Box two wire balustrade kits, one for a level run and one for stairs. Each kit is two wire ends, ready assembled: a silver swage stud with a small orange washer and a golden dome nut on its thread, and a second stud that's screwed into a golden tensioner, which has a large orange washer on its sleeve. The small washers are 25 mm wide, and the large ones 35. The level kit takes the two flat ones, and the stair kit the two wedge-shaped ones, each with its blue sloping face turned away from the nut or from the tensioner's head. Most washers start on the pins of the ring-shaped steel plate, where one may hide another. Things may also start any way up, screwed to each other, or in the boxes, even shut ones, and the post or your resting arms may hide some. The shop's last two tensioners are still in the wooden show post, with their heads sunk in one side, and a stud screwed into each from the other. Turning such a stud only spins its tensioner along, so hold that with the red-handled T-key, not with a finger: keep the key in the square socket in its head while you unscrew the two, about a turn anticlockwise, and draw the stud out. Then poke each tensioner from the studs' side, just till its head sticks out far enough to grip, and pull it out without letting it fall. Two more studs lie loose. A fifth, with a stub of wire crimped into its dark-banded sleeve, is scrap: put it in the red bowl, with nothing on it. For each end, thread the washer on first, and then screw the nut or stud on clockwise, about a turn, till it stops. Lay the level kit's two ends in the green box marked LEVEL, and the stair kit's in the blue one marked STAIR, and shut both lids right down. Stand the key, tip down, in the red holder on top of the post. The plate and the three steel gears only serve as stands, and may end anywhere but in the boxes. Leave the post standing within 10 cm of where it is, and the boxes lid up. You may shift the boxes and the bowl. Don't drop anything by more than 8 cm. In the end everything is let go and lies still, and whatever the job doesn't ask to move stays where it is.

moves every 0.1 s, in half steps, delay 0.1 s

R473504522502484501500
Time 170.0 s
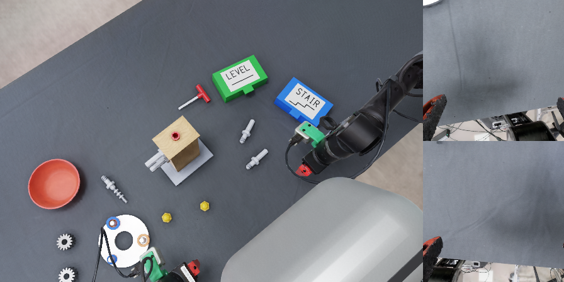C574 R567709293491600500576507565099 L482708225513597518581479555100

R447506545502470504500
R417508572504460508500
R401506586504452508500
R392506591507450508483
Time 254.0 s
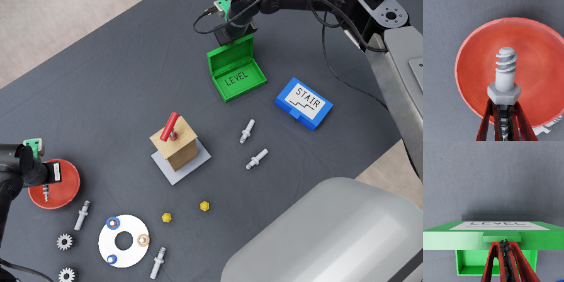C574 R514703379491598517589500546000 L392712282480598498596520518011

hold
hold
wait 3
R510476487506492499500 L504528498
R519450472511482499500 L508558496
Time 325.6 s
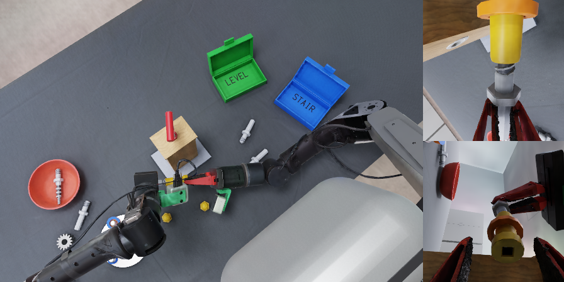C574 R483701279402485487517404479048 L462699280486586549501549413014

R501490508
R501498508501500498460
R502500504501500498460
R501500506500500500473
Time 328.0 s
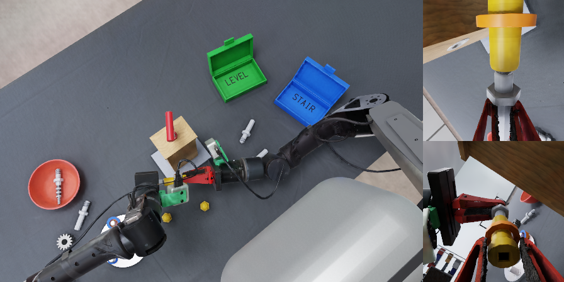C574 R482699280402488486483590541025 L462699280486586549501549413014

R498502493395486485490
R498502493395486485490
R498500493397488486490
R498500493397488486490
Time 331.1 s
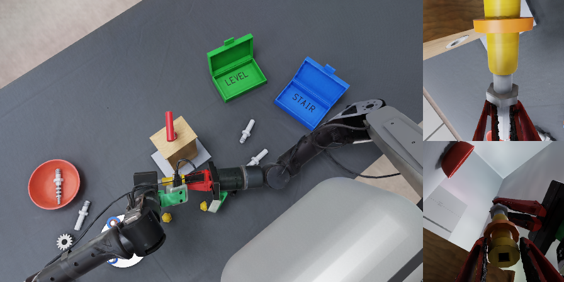C574 R481699279401489491514426434025 L462699280486586549502549413015

R503498500500500500519
R544504506503500500515
R587516519
R574520519 L494502498
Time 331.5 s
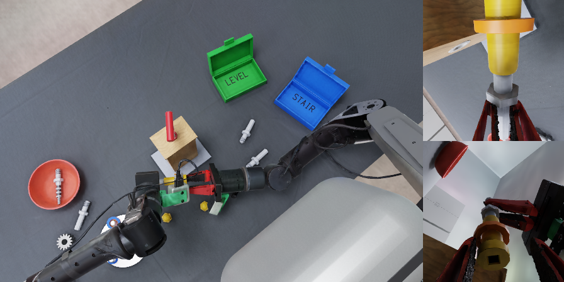C574 R484697277401487490517426435043 L464699280488586550500550413014

R539524518502504494500 L491502498
R513514510 L494502498
R504506505
R502504507
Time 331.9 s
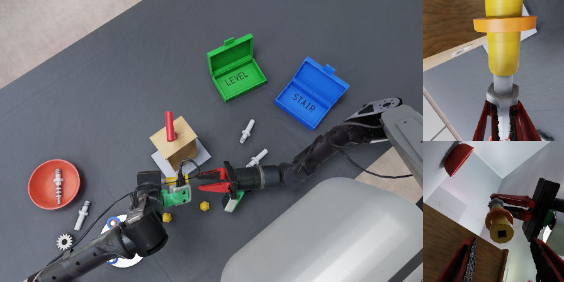C574 R492699279401489491515426435043 L464699281488586550500550413014

R502504507
R504504505
R502504504
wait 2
R508480496502484491500
R516460489501466483500
R530440493500454477493 L534500486504516498490
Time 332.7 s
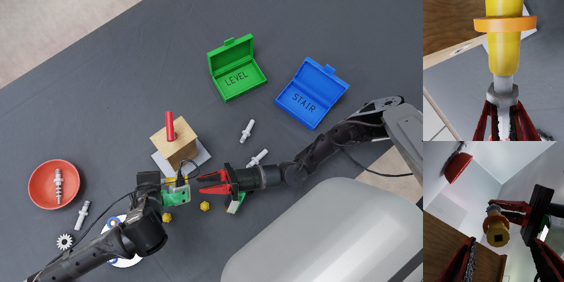C574 R493699277402493483516424437043 L464699280488586550500550413014

R538436499501450476493 L568498471508532496490
R548446497498452476500 L609500453509548495490
R552460495495454476500 L630498449510556493490
R560482488485456473500 L643496446513560490490
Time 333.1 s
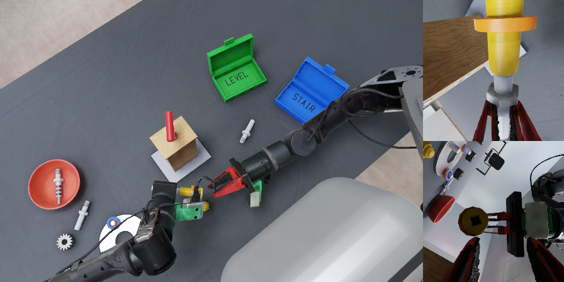C574 R501690272414509449523418447037 L476698275499583555481554418014

R562494485475456471500 L644494447515560491490
R555510484463464469500 L625494452512552491490
R546522483462470471500 L609494460509544492490
R536530480457476474500 L564496479505524494490
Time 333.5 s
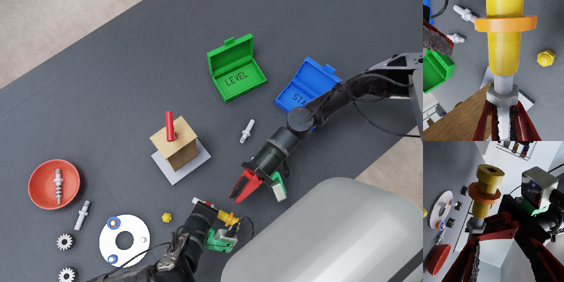C574 R513689267436511424518406471037 L500698266523578558455561435014

R527536481454480475500 L530498490502508494490
R513534477462486481500 L511498499
R505526474471490488500 L508496499
R496512472484494495500 L507496498
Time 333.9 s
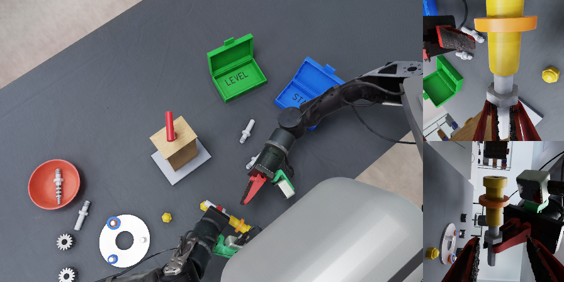C574 R518695265446499416505400498037 L504698264528577557452563439014

R492504474493498500500 L507496498
R493500482 L506498499
R496500492
hold
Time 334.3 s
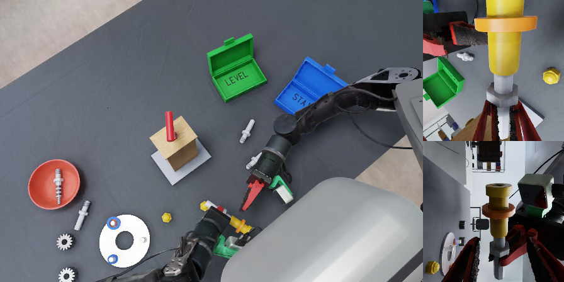C574 R518696261448495415504400503037 L505697264529577557452563440014

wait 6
R486500479503508500500
R473498456506516502500
R478494450502508504500
R485494461
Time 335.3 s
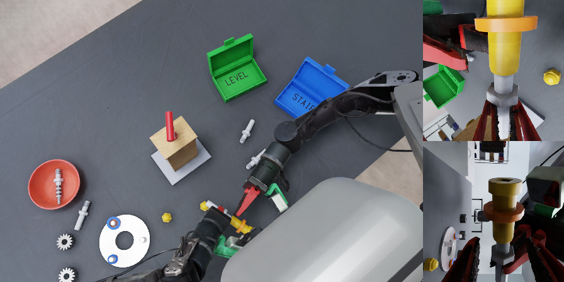C574 R514696257442497419505400501037 L505697264530577557452563440014

R492498481
R497498490
R500500497500500500471
R500500500501500498471
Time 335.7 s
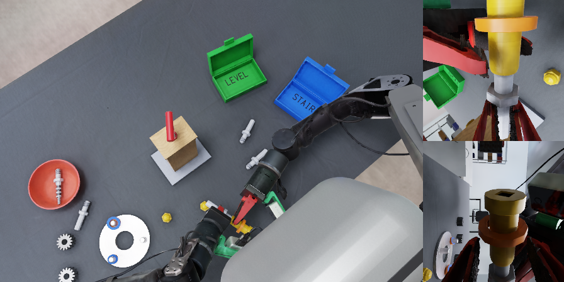C574 R512696254442496419506400501031 L505697264529577557452563440014

R501500498500500500484
R501498498500500500489
R501498498500500500489
R500498500500500500489
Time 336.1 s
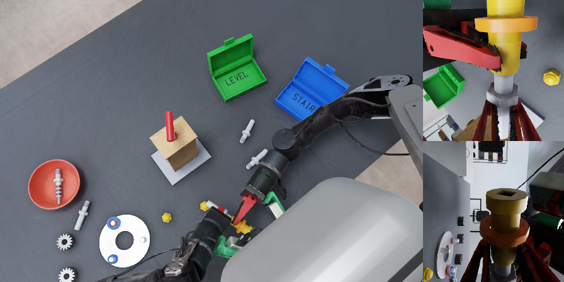C574 R512696253442496419505400501019 L506697264530577557452564440014

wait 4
L498500499499500502516
L498500499499500502516
L500500500500500500513
hold
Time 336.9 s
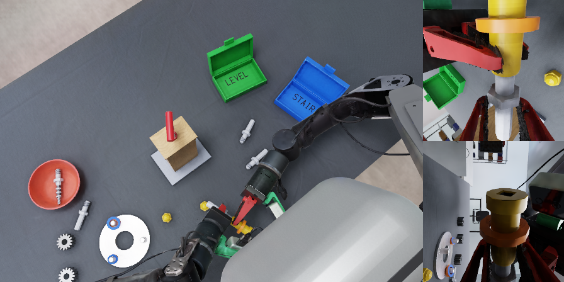C574 R512696253442496419506400501019 L506697264530576557452564440028

hold
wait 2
L484470478
L470440454499498502500
L469452468
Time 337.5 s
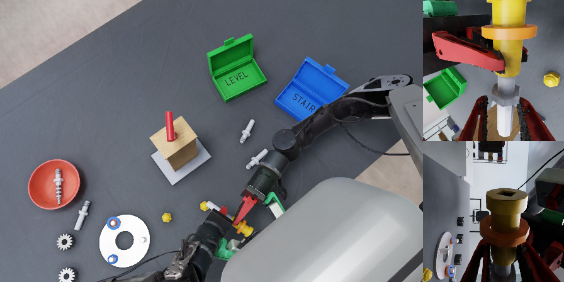C574 R512696253442496419506400501019 L506694261531576556452564440029

L480480493
L493500500
hold
hold
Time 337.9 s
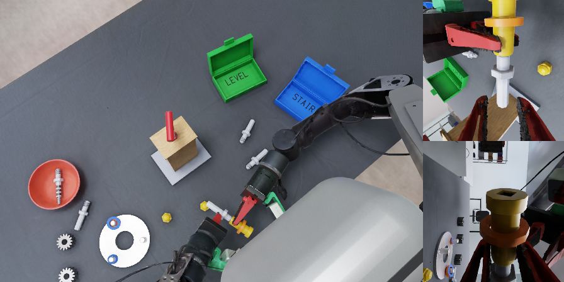C574 R512696253442496419506400501019 L503689258530576557452564440029

R505508536521496509490 L464514500492498504500
R510514573539492518490 L432528500481498508500
R511516617560486523490 L385538505475492513519
R513518644573484526490 L364542504471490515519
R511514653579482522490 L352544502468488518510
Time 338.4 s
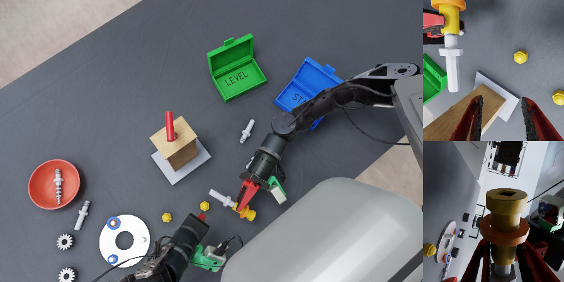C574 R515699265449513415518405475019 L490695257525586545447551432042

R511512653577482518490 L353544501467488517500
R511510653573482513490 L359544500467488517500
R511510653571480509490 L360544501467488517500
R510508649570480504490 L366544500468490516500
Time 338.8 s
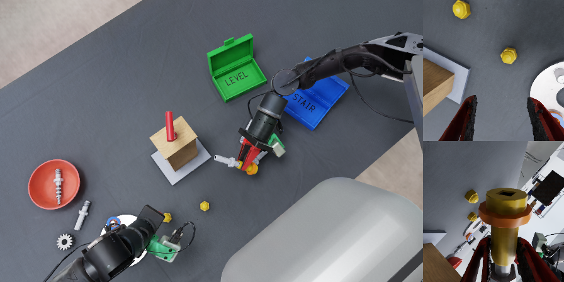C574 R518704292459549423535431437019 L463705257513596525447528420047

R508508644568480500490 L372544503469492514500
R507506642563482493490 L402540500474494511500
R509506643561484489490 L429534501480496510500
R507506642561486483490 L459528501486498505500
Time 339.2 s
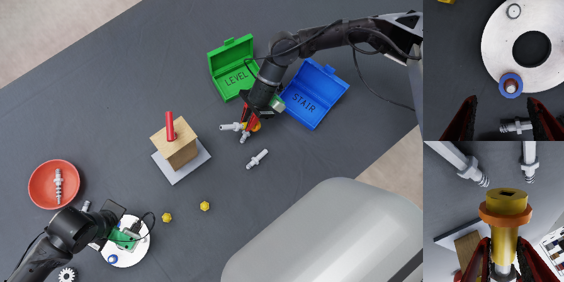C574 R522709320470580448543463418019 L439713256502600506449506414047

R505506638557486481490 L476526502490498503500
R506506630553490477490 L490524500
R505508625549494475490 L500524500
R501510594537496478490 L503516500
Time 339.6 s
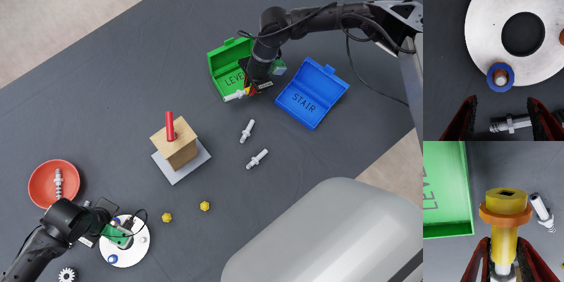C574 R526712347487597482546490412019 L434717257500600500450500413047

R498512564526498482490 L503510500
R496514538514500488490 L502504501
R498514526509500492490 L503504500
R499516514505500496490 L503504500
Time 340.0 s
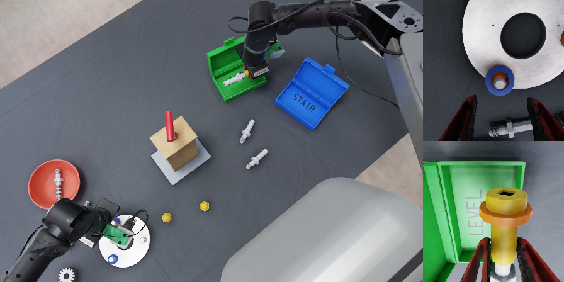C574 R526714360498600498546499411019 L434718256500600500450500413047

R500520507 L501504498
R500516503
R499508502
hold
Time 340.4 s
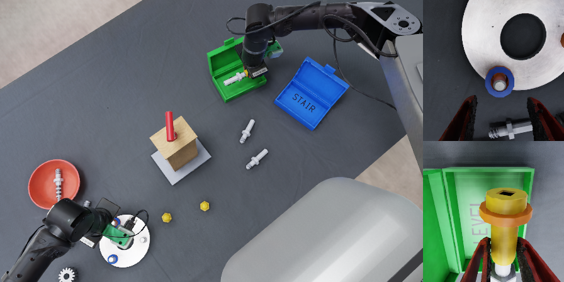C574 R527717361500600499546500411019 L434718256500600499450499413047

hold
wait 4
R499522502 L500522503503498500500
R499544504498500503490 L500546503503496500500
R500550500 L503554500
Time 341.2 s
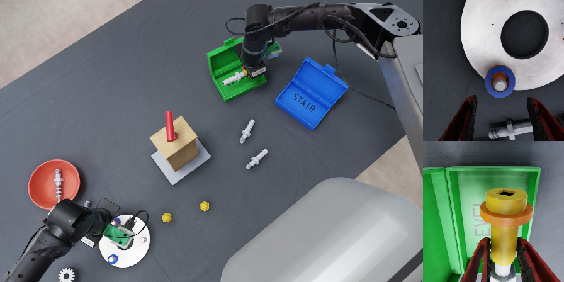C574 R526718362498600500546501411019 L433721256499600500451500413047

R504548495 L506548499
R500538493 L505534504
R499530494 L503526502
R499518494 L503512502
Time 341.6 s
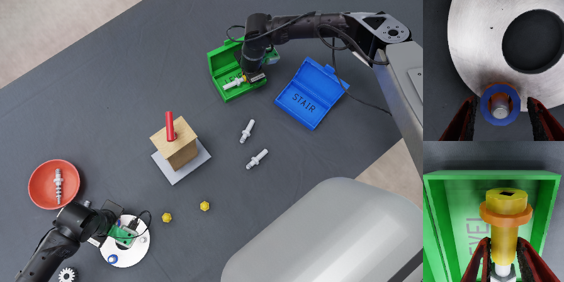C574 R526727362498600499546500411019 L434729256500600500452500413047

R500508497 L502504501
R500502500500502500514 L500500503500498500474
R500500500502502501509 L500500503500498500474
R500500500502500501506 L500500503500500500485
